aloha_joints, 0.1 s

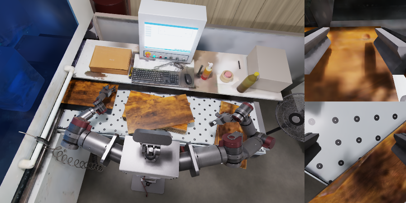R joints 136 -26 -87 -123 84 129 12, 325 -468 203, 33 1 -94, 61 -76 21, 82. L joints 70 66 -60 -76 8 41 -55, 626 455 55, 81 -3 -59, -5 -100 -1, 53. Camera -184 -4 1379, 46 3 -89, 10 -99 2
[1.214, 1.151, -1.049, -1.319, 0.142, 0.721, -0.965, 0.64, 2.377, -0.459, -1.517, -2.138, 1.462, 2.250, 0.207, 1.00]

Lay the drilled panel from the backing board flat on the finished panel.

[1.159, 1.171, -1.025, -1.276, 0.121, 0.736, -0.956, 0.46, 2.377, -0.459, -1.517, -2.138, 1.462, 2.250, 0.207, 1.00]
